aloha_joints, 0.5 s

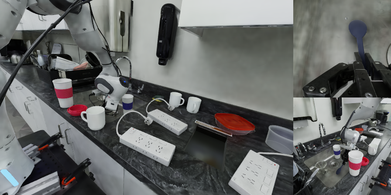R joints 13 33 -6 -127 73 137 31, 489 166 60, -2 61 -79, 100 3 -1, 10. Camera 25 -495 513, 78 50 -38, 56 -82 8
[0.234, 0.569, -0.100, -2.216, 1.271, 2.394, 0.535, 0.11]

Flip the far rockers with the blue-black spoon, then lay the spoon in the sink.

[0.222, 0.593, -0.101, -2.174, 1.270, 2.383, 0.552, 0.00]
